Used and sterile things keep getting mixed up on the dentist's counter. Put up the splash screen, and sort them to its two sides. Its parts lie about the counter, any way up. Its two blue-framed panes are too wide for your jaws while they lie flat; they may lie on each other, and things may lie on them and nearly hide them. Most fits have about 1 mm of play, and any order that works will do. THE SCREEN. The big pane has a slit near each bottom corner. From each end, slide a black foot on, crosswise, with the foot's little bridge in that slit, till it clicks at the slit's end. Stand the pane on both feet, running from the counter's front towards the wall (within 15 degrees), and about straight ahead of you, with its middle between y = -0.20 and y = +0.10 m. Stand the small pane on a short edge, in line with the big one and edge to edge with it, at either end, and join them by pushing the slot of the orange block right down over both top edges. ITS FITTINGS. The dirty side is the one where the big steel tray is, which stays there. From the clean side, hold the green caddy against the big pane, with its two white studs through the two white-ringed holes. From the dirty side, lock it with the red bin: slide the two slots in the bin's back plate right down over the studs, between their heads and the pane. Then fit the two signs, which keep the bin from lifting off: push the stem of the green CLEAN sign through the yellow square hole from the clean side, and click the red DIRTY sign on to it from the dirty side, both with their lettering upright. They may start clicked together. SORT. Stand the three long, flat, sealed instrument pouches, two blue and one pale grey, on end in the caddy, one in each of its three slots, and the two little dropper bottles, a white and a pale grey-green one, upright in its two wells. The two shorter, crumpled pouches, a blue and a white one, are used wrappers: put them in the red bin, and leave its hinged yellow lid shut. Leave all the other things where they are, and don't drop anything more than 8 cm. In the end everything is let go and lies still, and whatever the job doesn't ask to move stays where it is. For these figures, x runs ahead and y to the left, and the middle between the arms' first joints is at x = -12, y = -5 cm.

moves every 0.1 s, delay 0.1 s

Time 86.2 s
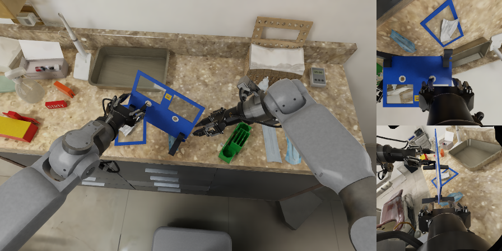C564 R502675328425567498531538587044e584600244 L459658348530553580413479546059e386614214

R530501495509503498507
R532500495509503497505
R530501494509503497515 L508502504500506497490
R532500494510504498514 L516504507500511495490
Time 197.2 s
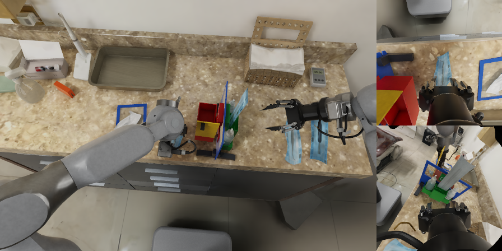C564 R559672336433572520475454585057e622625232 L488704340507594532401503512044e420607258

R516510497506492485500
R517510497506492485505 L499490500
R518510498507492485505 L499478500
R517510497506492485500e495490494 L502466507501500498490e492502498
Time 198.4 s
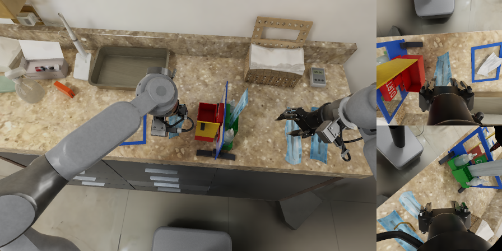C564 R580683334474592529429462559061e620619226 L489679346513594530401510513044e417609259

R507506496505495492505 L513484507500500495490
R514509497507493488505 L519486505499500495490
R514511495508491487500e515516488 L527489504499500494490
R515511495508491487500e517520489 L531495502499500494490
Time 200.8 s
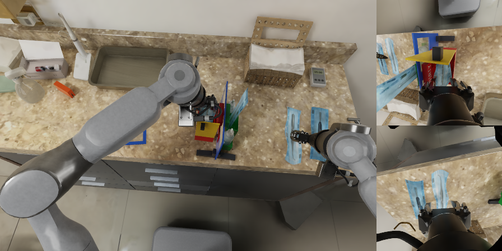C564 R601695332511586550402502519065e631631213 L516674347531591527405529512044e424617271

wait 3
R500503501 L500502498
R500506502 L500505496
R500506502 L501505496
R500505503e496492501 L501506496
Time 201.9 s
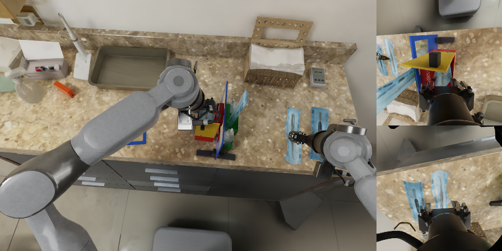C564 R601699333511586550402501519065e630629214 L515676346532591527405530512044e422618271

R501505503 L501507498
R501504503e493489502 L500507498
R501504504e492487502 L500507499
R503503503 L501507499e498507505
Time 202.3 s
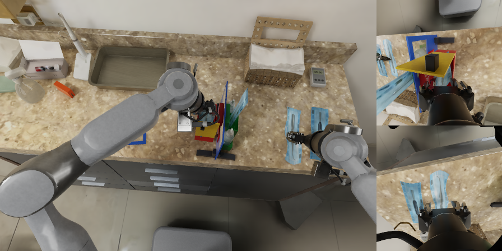C564 R601701334510586550402501518065e630628214 L515678346532591527405530512044e421620272

R503504503 L500507499e497508505
R502505504 L501508498
R502504503e493490503 L501506498
R502504504e492488503 L502503498500500500514
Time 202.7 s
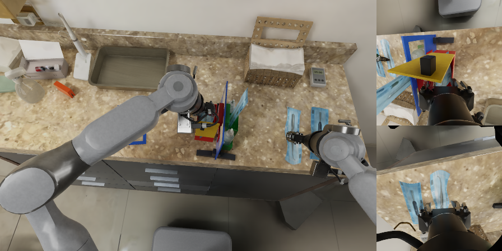C564 R601704335510586549402501518065e629627215 L515681346532591527405530512044e420622273

R504503505 L501501499500500500507
R503504504 L501501499500501500505
R502505503
R502505504e492490505
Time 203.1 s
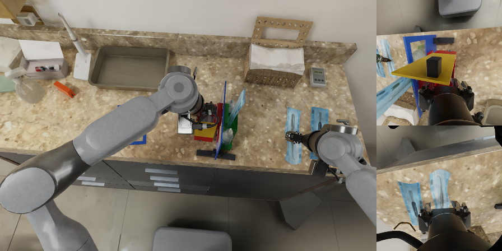C564 R602705336511586550402501518065e627624216 L515681346532591527405530512050e420622273

R502504504e490487504
R503500503
R503498502
R502498501
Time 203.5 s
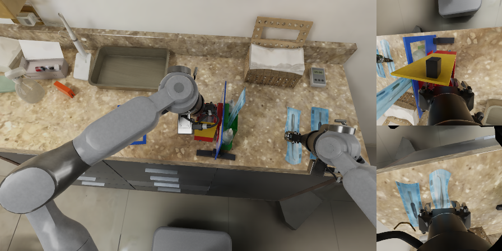C564 R602707336511586549402502518065e625621217 L515681346532591527405530512050e420622273

R501498501
R501499501
hold
R501502502
R501505504
R501507504e493492506
R500504502e493492504
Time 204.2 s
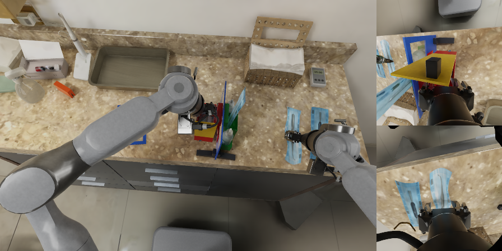C564 R602708338511586550402501519065e624621218 L515681346532591527405530513050e420622273

R501502499
R501502499
hold
R500502499
R500501499499501500493
R501501499499501500493
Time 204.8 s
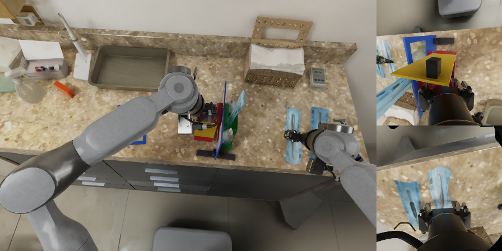C564 R602708338511586550402502519065e623619218 L515681346532591527405530513050e420622273

R500501499500500499460
R499501499500500500460
R498501499499500500460
R498501499499500501460
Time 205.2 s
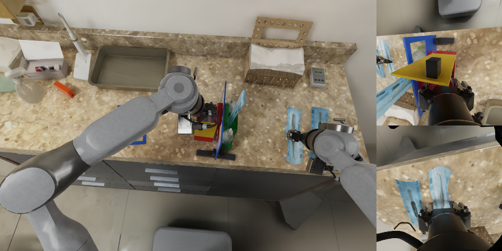C564 R603708338512586550402503520049e623619219 L515681346532591527405530513050e420622273

R498501499499500500460
R498501499500500500460
R498501499
R499501499
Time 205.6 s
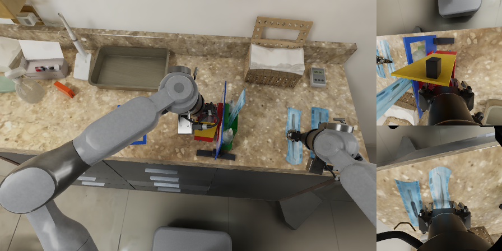C564 R603708338512586550402503520049e622619219 L515681346532591527405530513050e420622273

R499501499
R499501499
R499501499
R499501499
R499501499
R499501499
R499486499 L497489500
R499471499 L495478500
R504465503499505503490 L490470504
R507468504499510505490 L487470506
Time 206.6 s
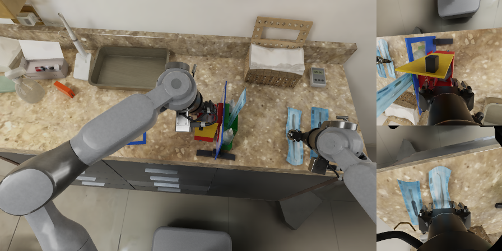C564 R601703337510588547402501520049e621616218 L514677345532591526405530513050e419621272

R510475504498513506490e480479502 L478478507504500500500
R510479503497514507490e480480504 L472484508506500500500
R513480503497516507490 L470495504511502502500
R512482503497516508490 L472503501516504503500
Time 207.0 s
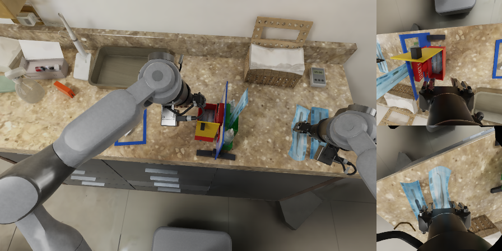C564 R603696336508591541407493535049e615610219 L506670348532590530405529514050e415620269

R510482503497514509490 L472509495515506503500e457526486
R509482503498513510490 L469511494513506503500e459530486
R507487504499509505490e505505502 L483508494506504502500
R504488503500506504490e510510500 L482509494503504503505
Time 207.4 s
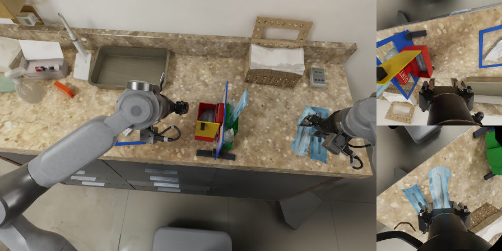C564 R605690336503594534418482555049e611607221 L491673349530582548405520526050e398629262

R498487502501505509490 L474508498504505504505
R501485503502506509490 L469510499503504503500
R500484503503505508490 L471511498501504504506
R498484502503503509490e518516493 L469511498500504505505
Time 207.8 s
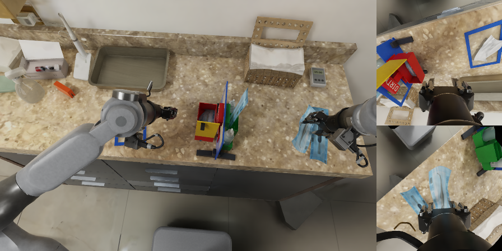C564 R604687336495594534424474560049e614610221 L482676349529581550406514532054e391634258

R497484501503503510490e522521493 L455509501500503507500e532417437
R493483503505502512490 L448509501498502508506e543426446
R491482503505500511490 L445509502497502508505e546443461
R491481502505500511490 L448507504497502507500
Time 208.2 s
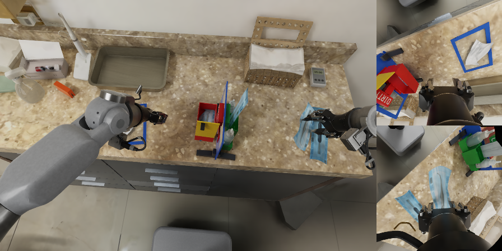C564 R601682336481590539432459561049e621617217 L470682347529585545409509542062e402606239

R490481502504501511490e516521495 L454508503496502506500
R490482501502502512490e517523498 L459508502495503506500e530482498
R489483502502502512490 L460508502495503506500e527487503
R489484502500502511490 L459507503494503506505
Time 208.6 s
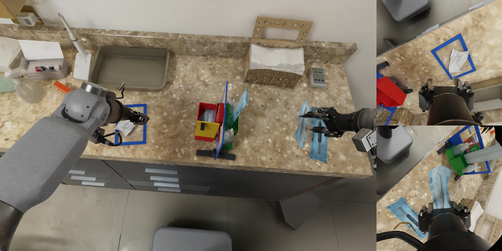C564 R595675336466584542440446559049e627623216 L454686348524590537412505547063e414597235

R488484501499502511490 L460509502493504505505
R489485502498503511490e505510505 L462510503493504505500e513501518
R484483502496504513490e504510508 L477505503496502503500e517497512
R481481502494504516490 L491500504
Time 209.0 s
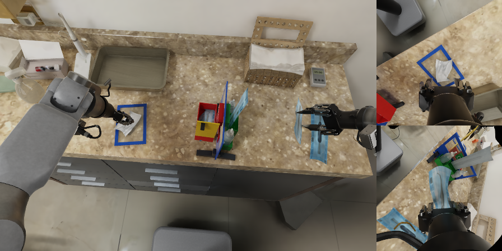C564 R588670336453578541452438563049e628626217 L440690348520594526415504552068e420596239

R479481502492504516490 L498498502
R479482503491505515490 L499498502e518494502
R478483502490505513490 L500498502e521493502
R478484501489505513490 L497499501
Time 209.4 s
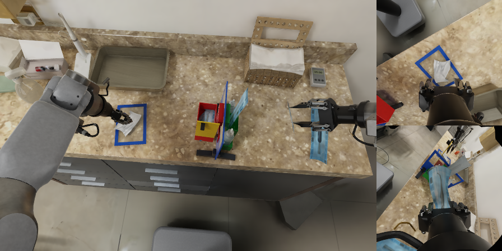C564 R578663336437569535472438573049e627626221 L439690348520595526415504552068e424595240

R477484502487505512490
R478486502486505511490
R477486502487505511490
R477487502486505510490 Le511497501
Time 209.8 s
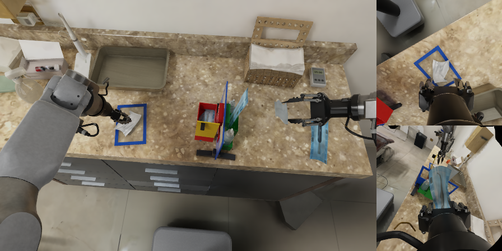C564 R568657337427563527488449585049e624625227 L438690349519595526415503552068e426594240

R476488501485504509490 Le509497501
R475487501485504509490
R476489502484504509490
R476489502484504508490
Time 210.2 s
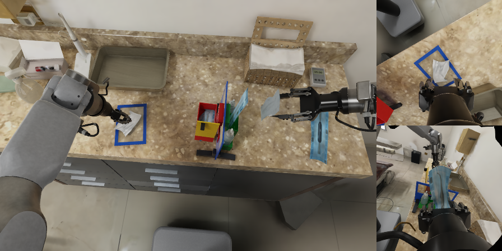C564 R559653337420557520499466594049e621623232 L438690349519595526415503552068e428593241

R475490501485504508490
R476490501486504508490
R486495501492502504490
R487496501495501502490
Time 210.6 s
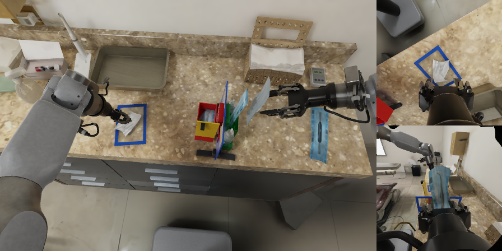C564 R548649338414549512508490599049e618623238 L438690349519595526415503552068e428593241

R485495501494501503490
R484496500494501503490
R491497500497501502490
R492498500
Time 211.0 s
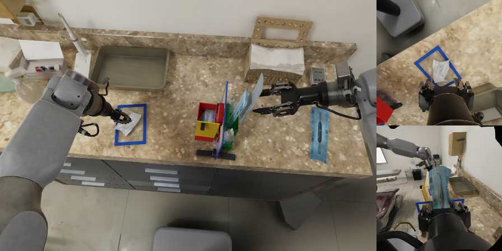C564 R543649339412547510511498599049e616622240 L439690349519595526415503552068e428593241

R491500500
R491500499e501504503
R491500499e501504503
R492499499
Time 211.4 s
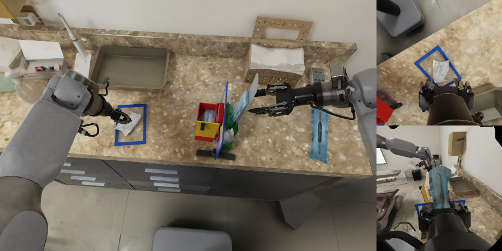C564 R540649339412546510511498599049e616623240 L439690349519595526415503552068e428593241

R493500500
R495499499
R497498499
R498497499
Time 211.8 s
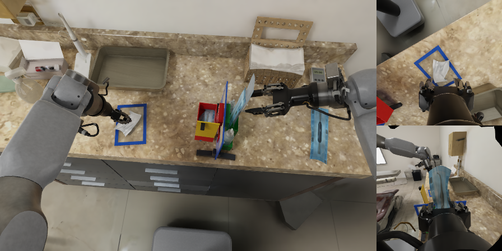C564 R538650339412546510511498599049e616623241 L439690349519595526415503552068e428593241

R499497499
R499497499
R498497499
R499498500
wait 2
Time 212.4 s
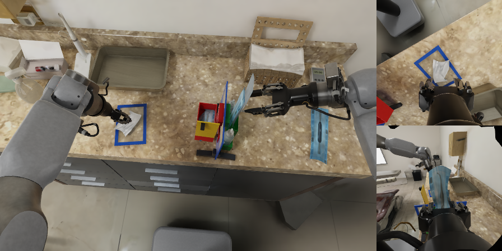C564 R538650339412546510511498599049e616623241 L439690349519595526415503552068e428593241

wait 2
R500502500
R501505501499500500490
R501507500
R500509500
R500508500
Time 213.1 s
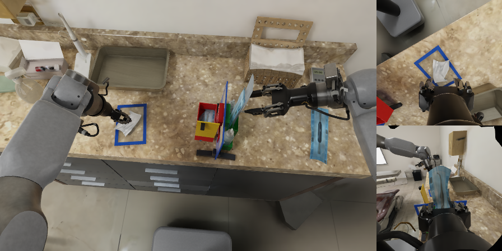C564 R538651339412546510511499599049e616624241 L439690349519595526415503552068e428593241

R501509500
R501509500
R501508500
R501508500
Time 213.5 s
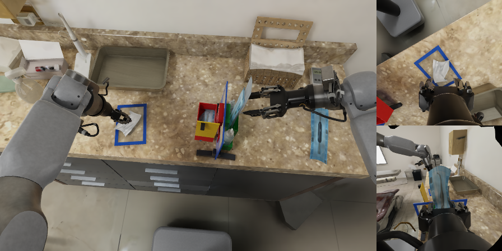C564 R538654339412546510511499599049e617624241 L439690349519595526415503552068e428593241

R501509500
R501509499
R501509499e505508500
R500509500e505508501
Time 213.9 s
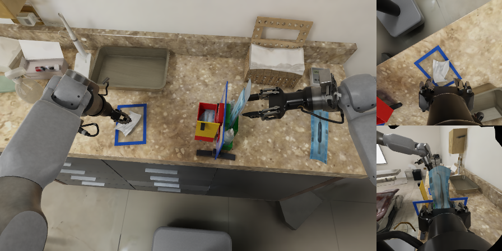C564 R538656339412547510511499599049e617625241 L439690349519595526415503552068e428593241

R500507499
R500507499
R500508500
R500508500
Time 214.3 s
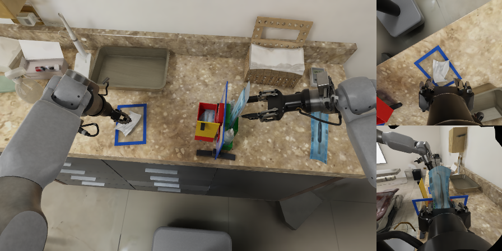C564 R538659339412546510511499599049e619627241 L439690349519595526415503552068e428593241

R501508499
R501508499
R501508500
R500509500
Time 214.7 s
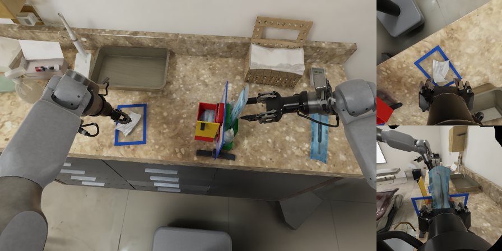C564 R537661339412546510511499599049e619628241 L439690349519595526415503552068e428593241

R501509500
R501508499
R501508499
R501509499
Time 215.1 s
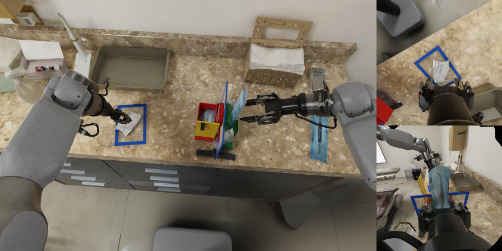C564 R537664339412546510511499599049e620629242 L439690349519595526415503552068e428593241

R501509499
R501508500
R500509500
R501509500
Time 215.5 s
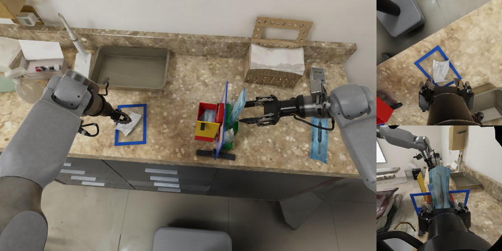C564 R537666339412546510511499599049e620629242 L439690349519595526415503552068e428593241

R501509499
R501508499
R500508499
R500505500500500500514e504506501
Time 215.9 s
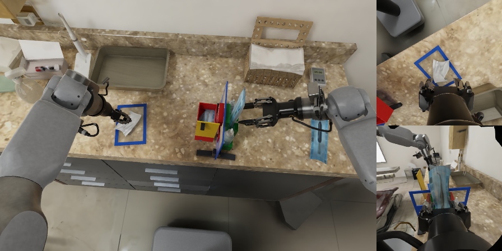C564 R537669339412546510511499599049e620630242 L439690349519595526415503552068e428593241

R501503500500500500512e503506500
R501501500500500501510
hold
hold
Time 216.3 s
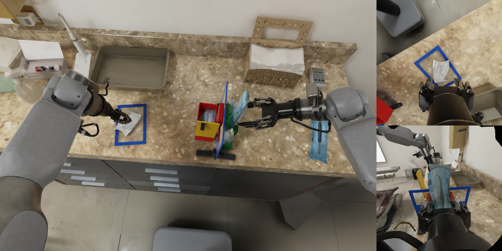C564 R537670339412546510510499599059e621632242 L439690349519595526415503552068e428593241

hold
hold
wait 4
R512493498 L505514504
R525487497 L509528507
